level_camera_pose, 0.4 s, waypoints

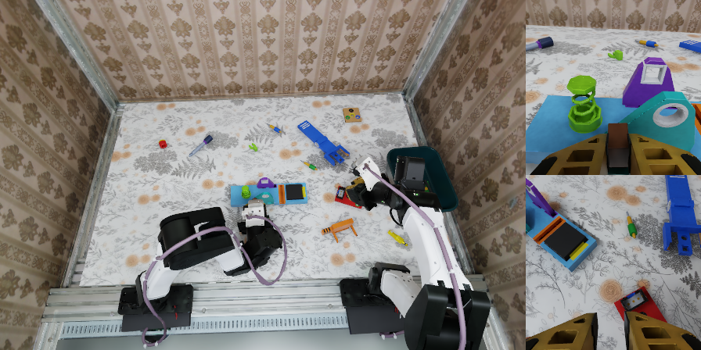R 232 790 408, -50 67 55, 74 1 67, 19. L -45 890 401, -5 18 98, 100 -7 6, 12. Camera 939, -2 87 49, 100 2 0
R558698352450567555574501567019 L489723350495518598600493506012

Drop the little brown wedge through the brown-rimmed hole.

R558698352450567555574500567019 L489724350496520598600499504000
